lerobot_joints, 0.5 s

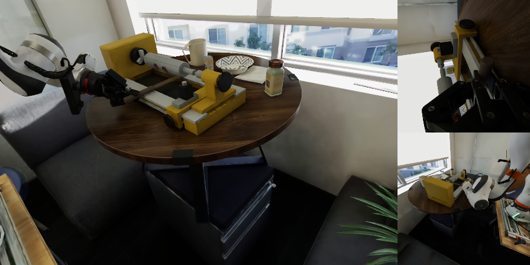R joints 10 17 20 -136 -86 99 67, 517 12 60, 45 -85 -28, -5 29 -96, 20. Camera 218 -588 370, 54 59 -60, 67 -73 -11
{"j1.pos": 9.6, "j2.pos": 16.6, "j3.pos": 19.6, "j4.pos": -136.0, "j5.pos": -86.0, "j6.pos": 98.6, "j7.pos": 67.3, "grip.pos": 22}

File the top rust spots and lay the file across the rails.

{"j1.pos": 9.8, "j2.pos": 16.4, "j3.pos": 19.6, "j4.pos": -136.2, "j5.pos": -85.4, "j6.pos": 98.4, "j7.pos": 67.3, "grip.pos": 67}
